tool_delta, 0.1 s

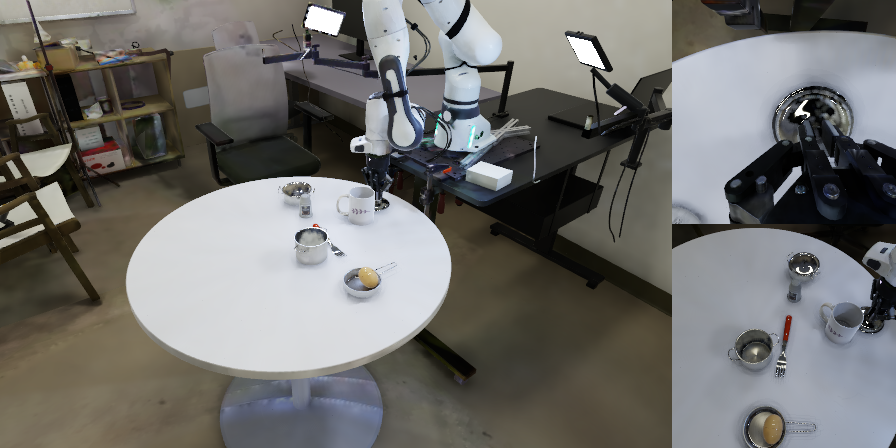R 134 764 1370, 1 100 1, 66 0 -75, 16. Camera 799, 0 54 84, 100 0 0

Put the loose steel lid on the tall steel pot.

R503503436500499499484
